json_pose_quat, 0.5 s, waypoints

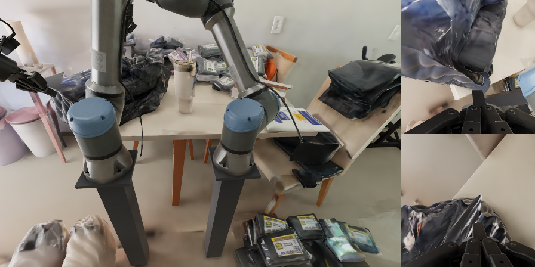R 653 255 300, 2 22 -98, 65 -74 -15, 0. L 191 422 196, 35 -56 -75, -38 -82 44, 0. Camera -474 -13 497, 80 -13 -59, -12 -99 6
{"right": {"position": [0.653, 0.255, 0.300], "rotation": [0.099, -0.932, -0.345, -0.046], "gripper": 0.000}, "left": {"position": [0.191, 0.422, 0.196], "rotation": [0.271, 0.925, -0.136, 0.230], "gripper": 0.000}}

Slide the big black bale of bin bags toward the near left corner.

{"right": {"position": [0.654, 0.286, 0.284], "rotation": [0.077, -0.928, -0.363, -0.042]}, "left": {"position": [0.188, 0.425, 0.181], "rotation": [0.285, 0.920, -0.141, 0.231]}}
